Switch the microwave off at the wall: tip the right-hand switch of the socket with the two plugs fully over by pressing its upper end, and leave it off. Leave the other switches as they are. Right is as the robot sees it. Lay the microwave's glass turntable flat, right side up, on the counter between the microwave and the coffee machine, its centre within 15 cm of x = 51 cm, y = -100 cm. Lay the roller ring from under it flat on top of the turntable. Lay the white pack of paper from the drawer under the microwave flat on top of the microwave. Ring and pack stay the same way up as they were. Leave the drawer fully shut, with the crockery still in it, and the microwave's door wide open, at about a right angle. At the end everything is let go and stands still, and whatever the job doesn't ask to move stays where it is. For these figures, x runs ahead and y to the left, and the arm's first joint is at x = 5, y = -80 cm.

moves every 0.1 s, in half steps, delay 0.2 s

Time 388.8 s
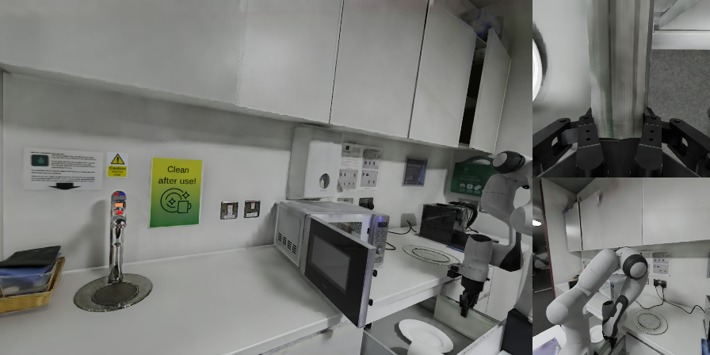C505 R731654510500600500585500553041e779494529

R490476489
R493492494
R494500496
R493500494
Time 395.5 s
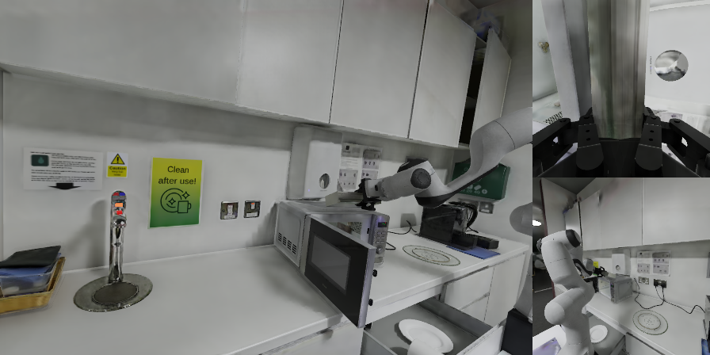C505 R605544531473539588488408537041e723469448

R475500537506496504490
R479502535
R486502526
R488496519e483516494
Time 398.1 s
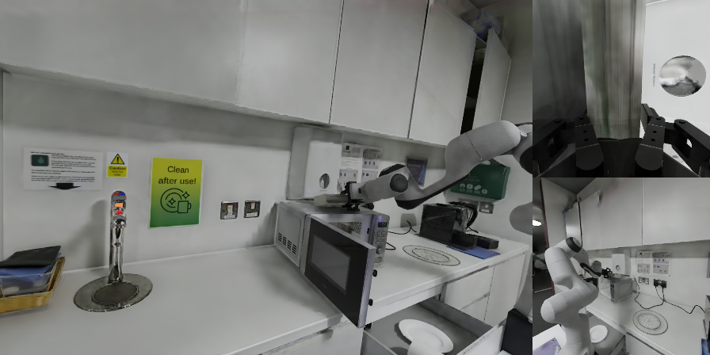C505 R597549552470540587487408538052e707479449

R519512442495502498505
R521498441
R523498447
R518502468
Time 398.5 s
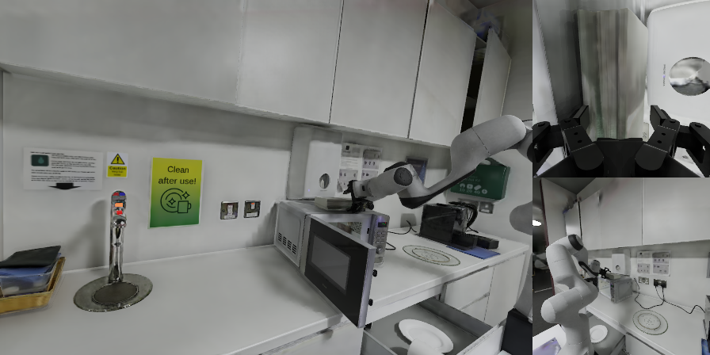C505 R598551545471546584485411543070e712474451

R514496476
R511492477
R511490472
R511494477
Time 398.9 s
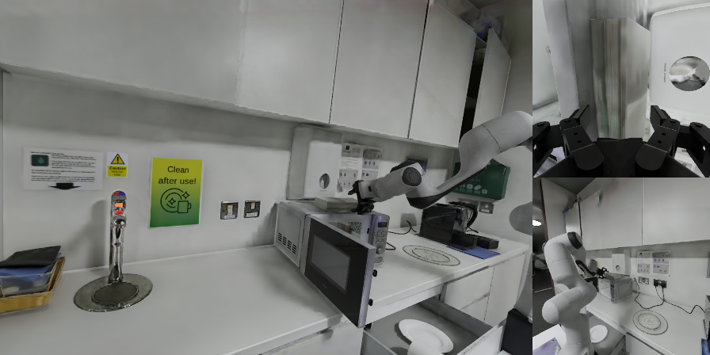C505 R602549536471546584485411543070e718471450

R510498486
R508498486e511496494
R508498486e510496492
R507500485
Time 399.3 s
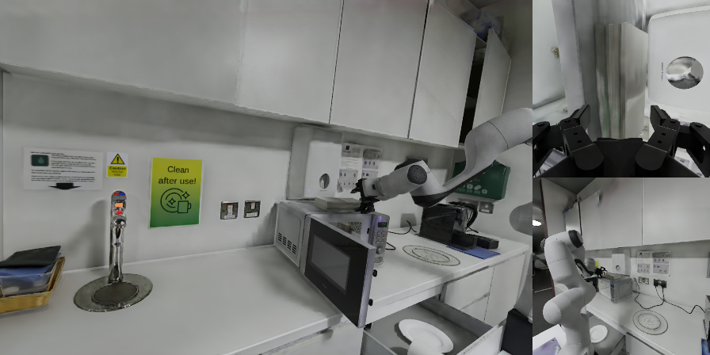C505 R603547532471546584485411543070e722469451

R507500485
R507500489
R505502496
R504504501
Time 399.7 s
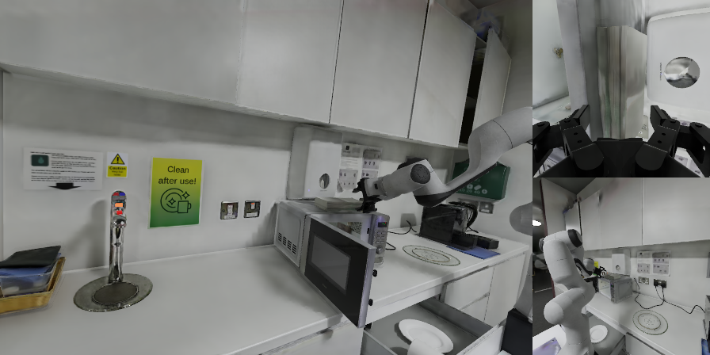C505 R604546529471546584485411543070e724468450

R502506499
R501506497
R501504497
hold
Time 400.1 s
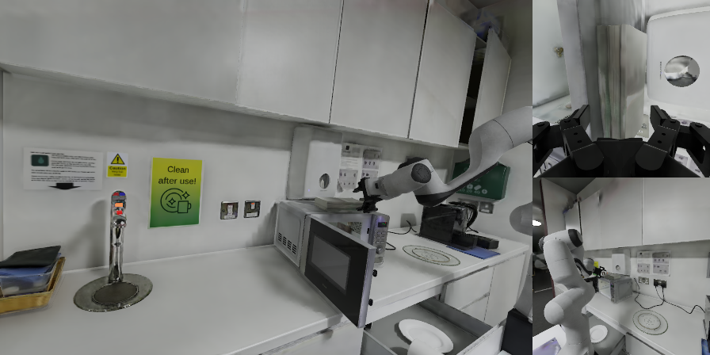C505 R604546529471546584485411543070e725467450

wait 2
R513514476495500504500
R525528452492502507500
R534534436493502509500
R523518464498502507500
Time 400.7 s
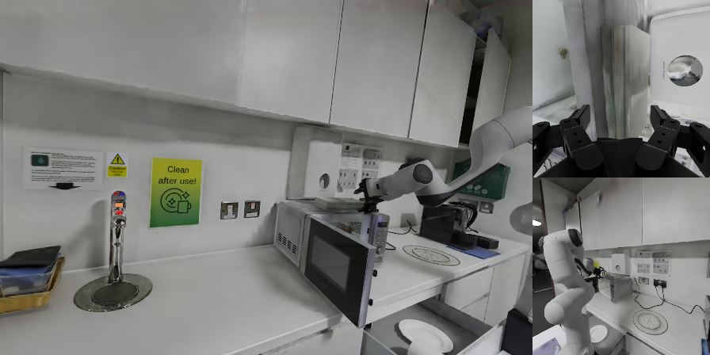C505 R606548526470548583487412546070e726467451

R520516467496502508500
R527524463495504510500
R534534441493504511500
R522520462498502507500
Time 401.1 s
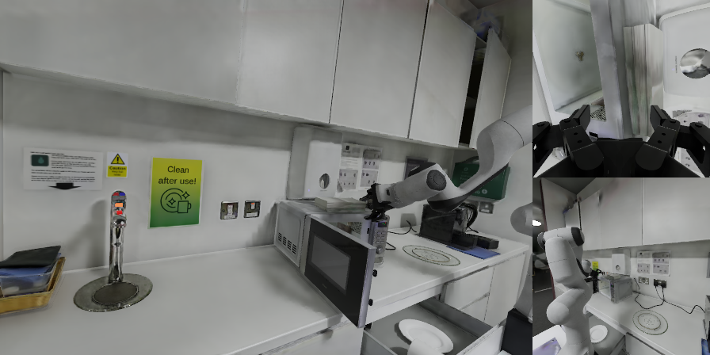C505 R611553517469549581493414550070e731465453

R522518473496504508500e514494508
R529526468492506514500e517494517
R540540447493506515500
R524522468497504510500
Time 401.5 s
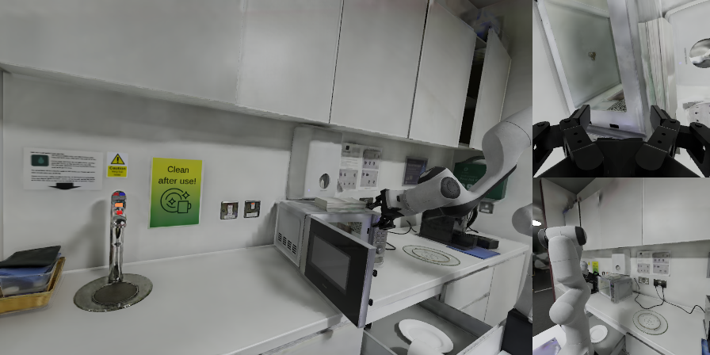C505 R615558510468550581499415552070e734463456

R522520479495504510500
R528528473493508515500
R543542454494508517500
R527524469498506511500e502500523
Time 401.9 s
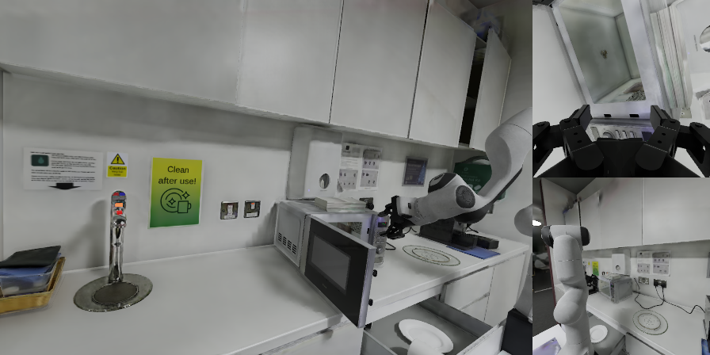C505 R622565501467552579510419558070e737462461

R522520473496506512500
R530528472490508514500
R542542459491508516500
R528524473496504512500e503500484
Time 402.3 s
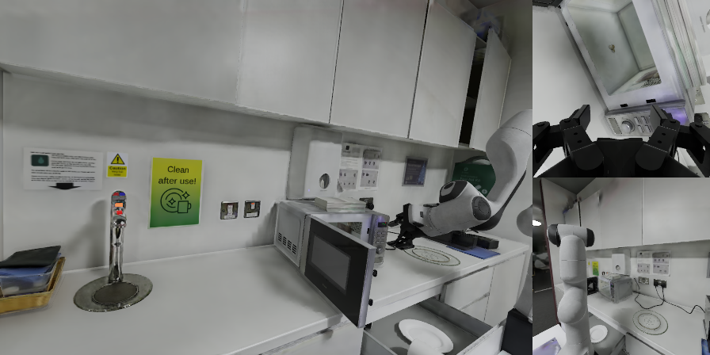C505 R629572493466553578521423561070e737462466

R521520477498506511500e501498461
R528530466493508515500
R542542453492510518500
R528526473496506512500
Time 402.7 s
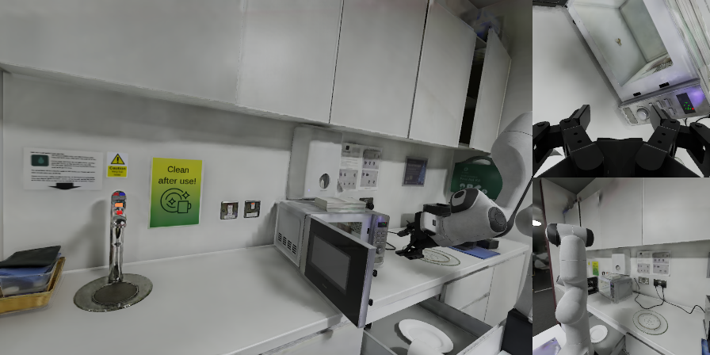C505 R634577488465553577529428563070e738461466

R523524477495506510500
R528530466492508514500
R542542457493510515500
R527526469498506511500
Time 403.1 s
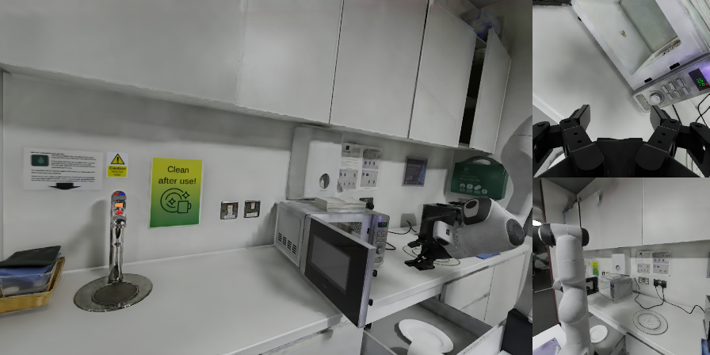C505 R641584481464554576539435565070e738462459

R523524470496506512500
R530530470490508514500
R542544459491508516500
R528528471496506512500
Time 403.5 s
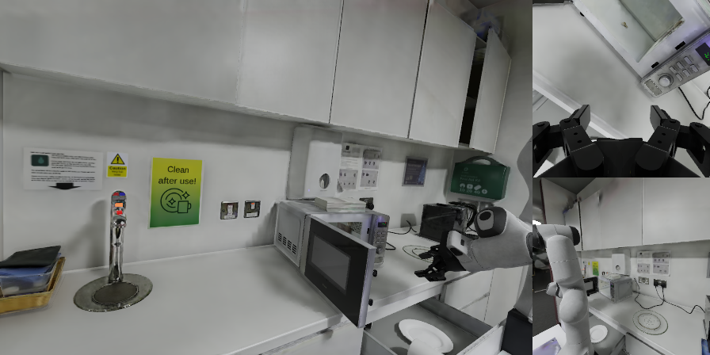C505 R649592473463554575550443565070e739463446

R523526470496506512500
R528532466492508514500
R542544457491508516500
R528528473496506512500
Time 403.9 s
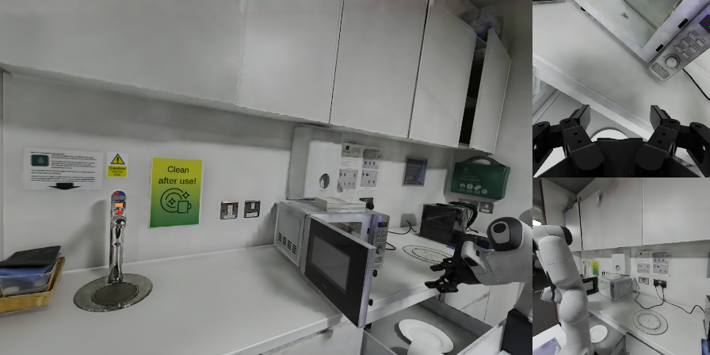C505 R655598466461555574558452566070e741466437

R524524472496506512500
R529530468492510514500
R541544455491508516500
R530532470496506512500e521526448
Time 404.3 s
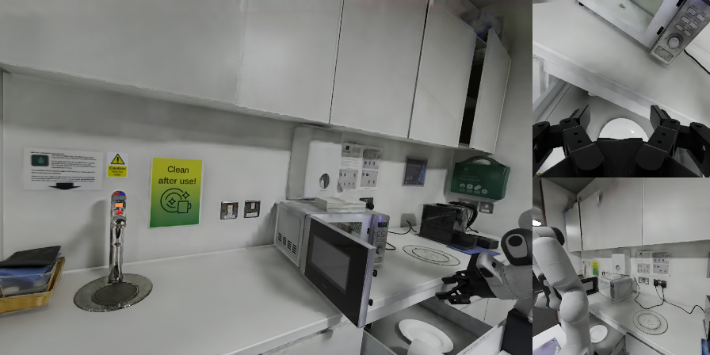C505 R662605459460555574566461564070e743469429

R526528473496506512500e521526454
R529532468492510514500
R541542455491508516500
R528528471496504512500
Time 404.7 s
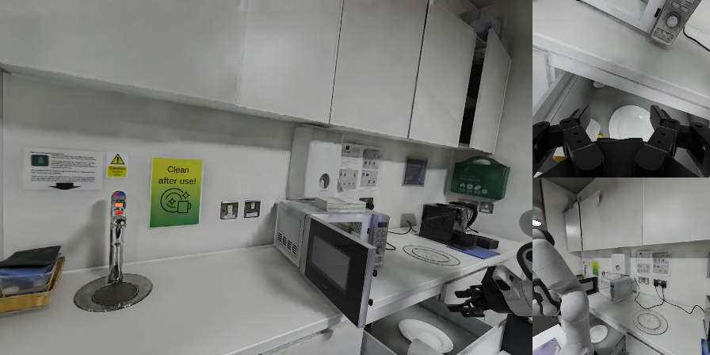C505 R669612452459554573573471562070e747474419

R524528472495506510500
R529534468492510514500
R540544453491510516500
R530530470498504511500
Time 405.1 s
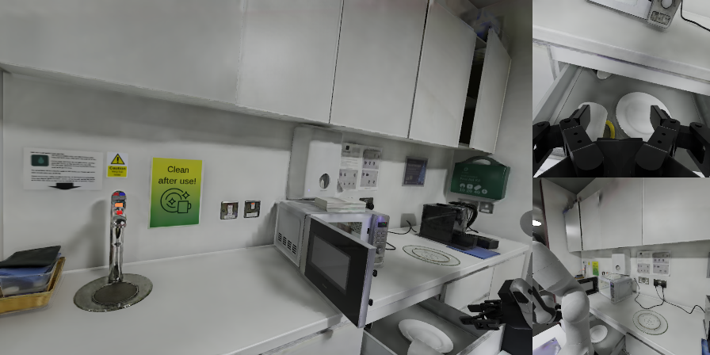C505 R674617447457554573577480560070e751478413

R525530474495504510500e526532467
R526538471492510514500
R533548462492508514500
R526556473498504511500
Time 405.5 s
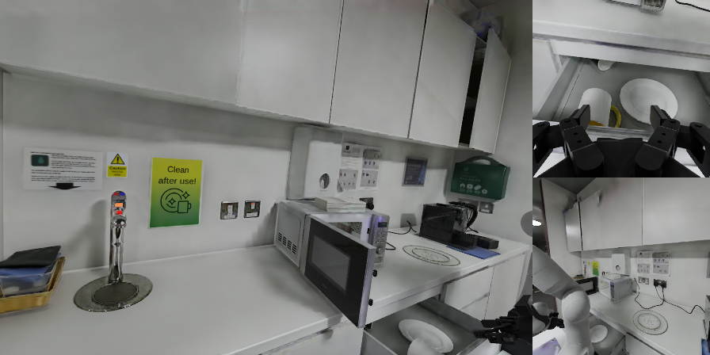C505 R681625439456554572582492556070e756485406

R511552490498504507500
R503550497
R501530497
R501522497
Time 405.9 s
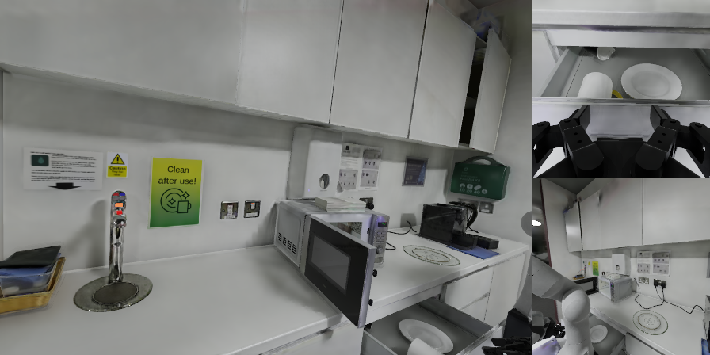C505 R686636434454553572584499554070e759494398

R501522502
R499530504
R499526503e506530483
R500520500e509522488
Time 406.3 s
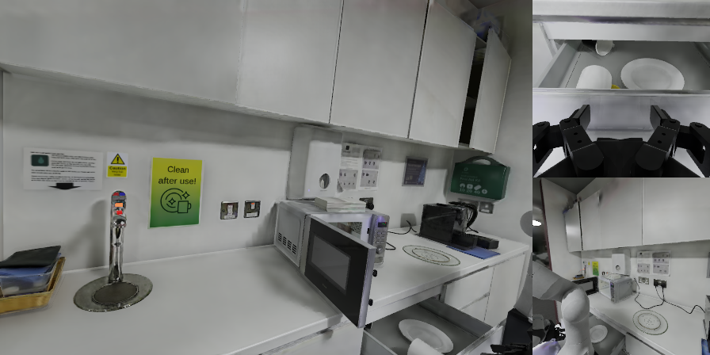C505 R686640434455553572584500554070e759499395

R502516499
R500516500
R501516502
R498516501
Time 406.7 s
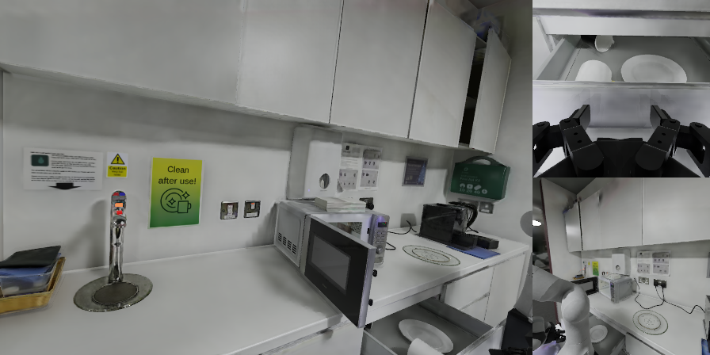C505 R686644435455553572584500554070e759504392

R500510500
R502506499
hold
hold
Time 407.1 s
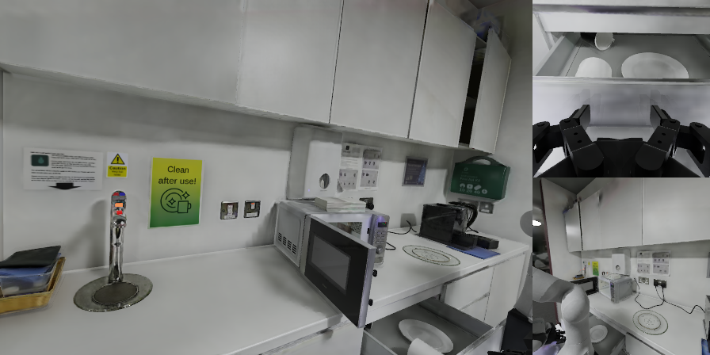C505 R685646435455553572584500554070e759506391

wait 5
R495498508
R490498514
R486498520
R487500517
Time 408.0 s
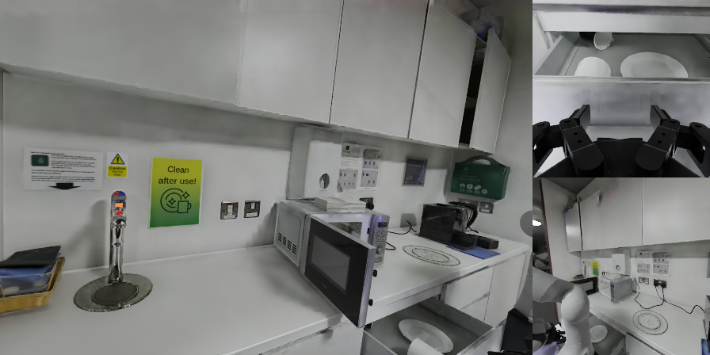C505 R685646436455552572585499553070e759506391

R487498517
R487498517
R483498523
R479498531
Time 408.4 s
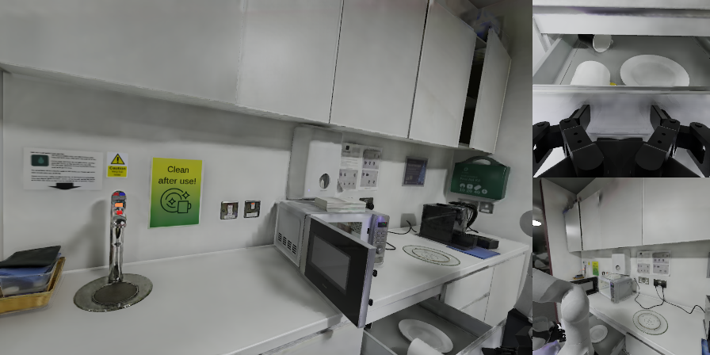C505 R683646439455553572585499553070e758507391

R477498536
R475498537
R474498539
R471498543e498530488
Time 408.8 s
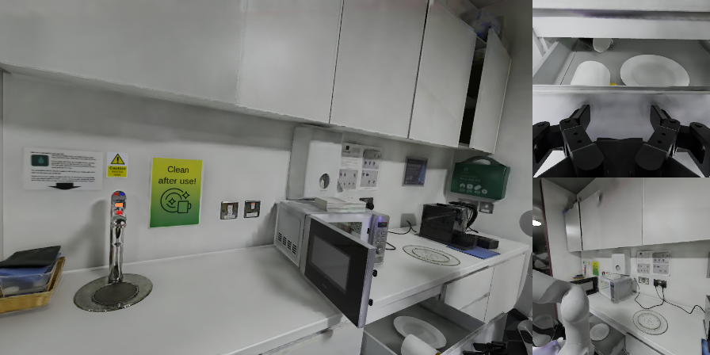C505 R680646444455553572585499553070e756509390

R468498548e498536488
R467498550
R464498554
R463498556
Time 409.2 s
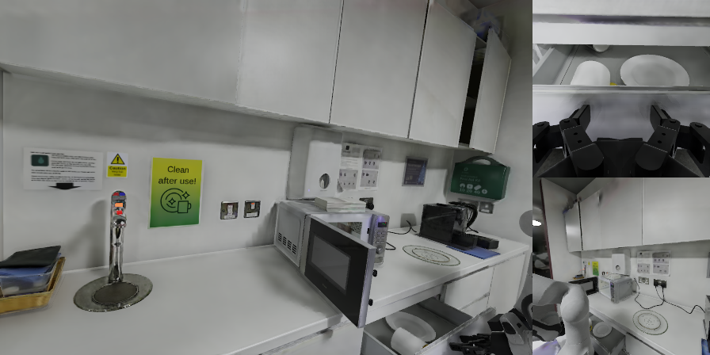C505 R675646453455553572585499553070e755515388

R459498562
R458498564
R472498540
R472498540
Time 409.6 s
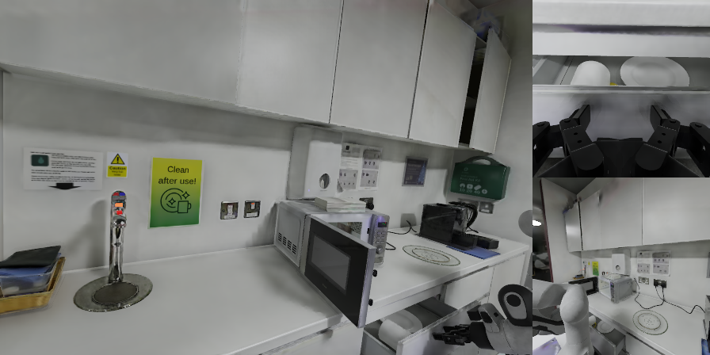C505 R667646464455553572585499553070e751523386

R469498543
R472500540
R469500550
R469500550
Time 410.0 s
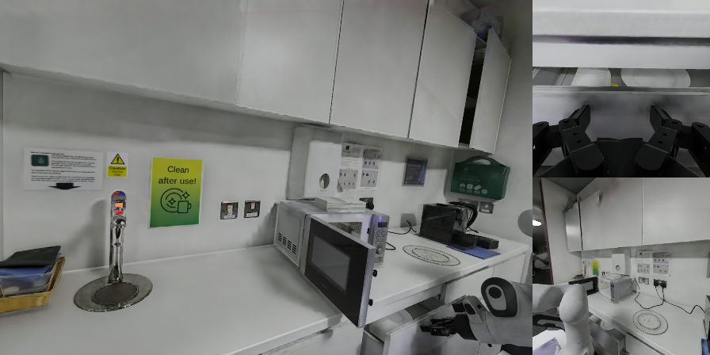C505 R662646473455553572585500553070e747532385

R476498534
R474498535
R478498527
R481498524
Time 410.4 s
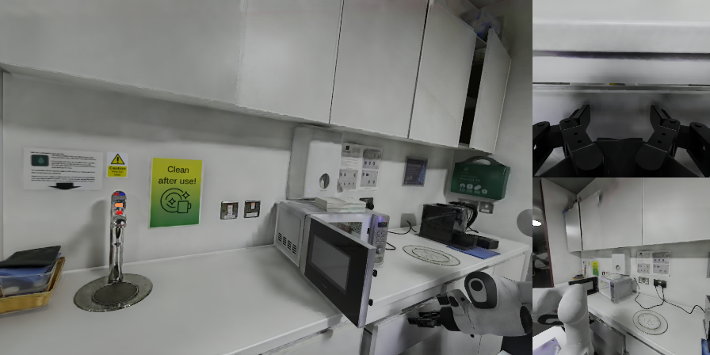C505 R657646481455553572585499553070e743541385

R482498526
R483498523
R486498520
R489498517
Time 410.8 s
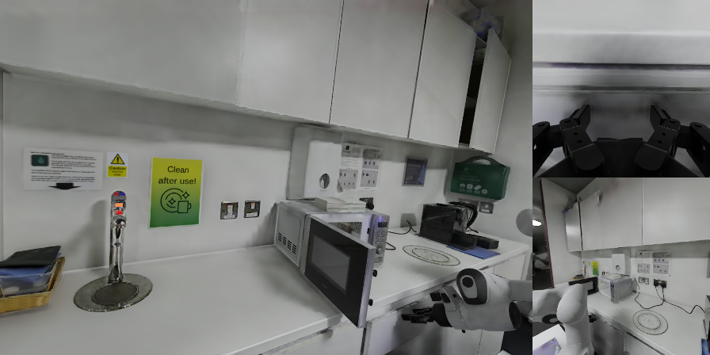C505 R654646486455552572585499553070e740547386

R490498514
R491498512
R491498512
R491498512
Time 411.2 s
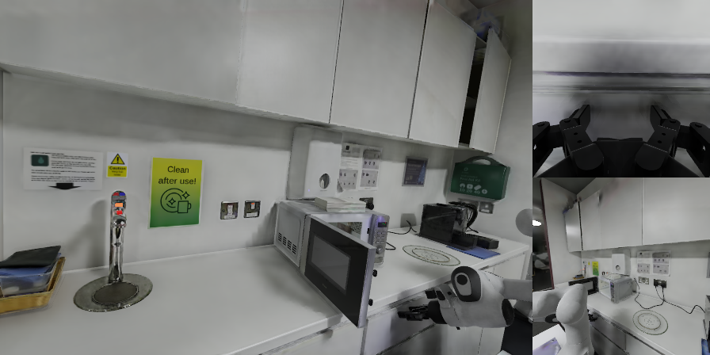C505 R652646489455553572585499553070e738550387

R493498509
R493498509
R494498507
R494498507
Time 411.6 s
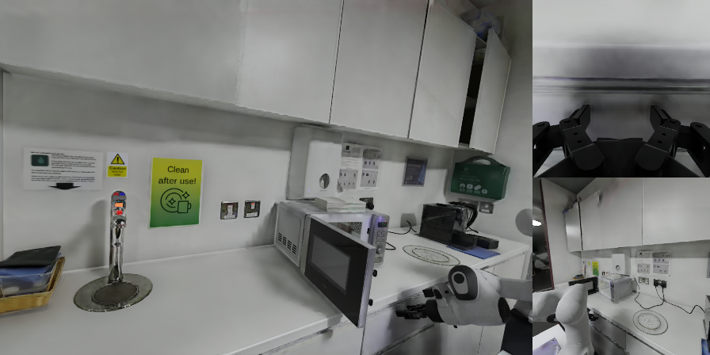C505 R651646491455553572585499553070e737552387

R494498507
R494498507
R494498507
R494498507
R494498507
R494498507
R494498507
R494498507
R494498507
R494498507
R494498507
R505488490500500500515
R516476473500500500515
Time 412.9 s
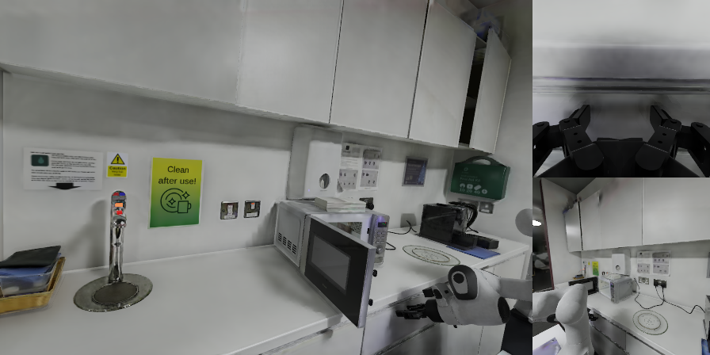C505 R651646491455553572585499553070e737551387

R525468459500500500512
R525468459
R518478472
R509490490
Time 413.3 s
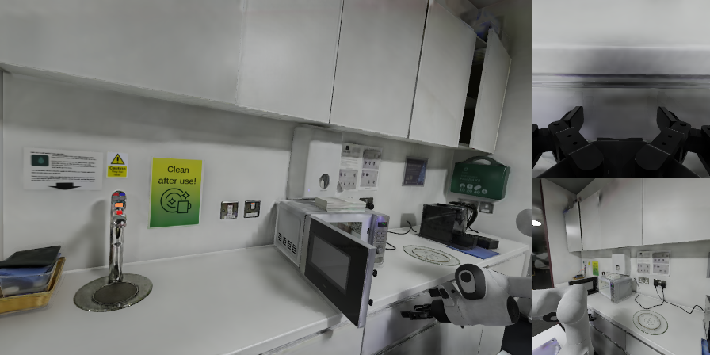C505 R654642486455553572585500553085e740544386

R507490491
R509488488
R511486483
R510486486
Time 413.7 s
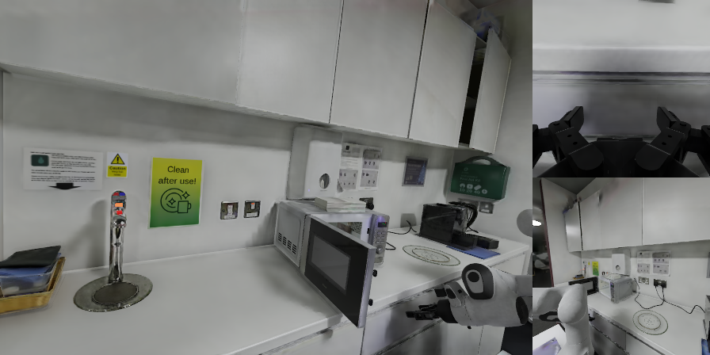C505 R656640483455553572585500553085e743539385

R509490488
R507490489
R508488486
R506490493
